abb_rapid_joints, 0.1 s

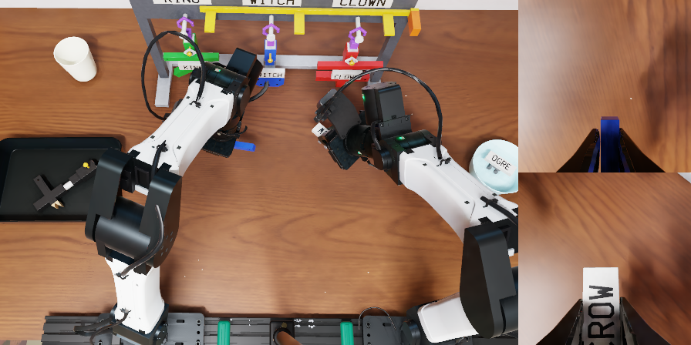R joints 17 95 55 -15 -19 -24, 376 -91 91, 43 45 -78, 72 -70 -1, 22. L joints -23 115 89 -63 -10 -97, 370 131 81, 10 16 -98, 96 -28 5, 11. Camera 10 43 892, 34 1 -94, 1 -100 0
T_ROB_R: MoveAbsJ [16.6,95.2,55.2,-15.1,-18.7,-23.8], vmax, fine, tool0;
T_ROB_R: g_MoveTo 21.6;
T_ROB_L: MoveAbsJ [-23.0,115.3,88.8,-62.5,-9.5,-96.6], vmax, fine, tool0;
T_ROB_L: g_MoveTo 11.5;

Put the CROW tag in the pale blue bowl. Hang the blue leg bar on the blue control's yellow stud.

T_ROB_R: MoveAbsJ [10.8,91.6,53.4,-19.4,-23.8,-31.0], vmax, fine, tool0;
T_ROB_R: g_MoveTo 4.9;
T_ROB_L: MoveAbsJ [-22.7,119.2,93.1,-64.4,-6.9,-99.3], vmax, fine, tool0;
T_ROB_L: g_MoveTo 0.0;
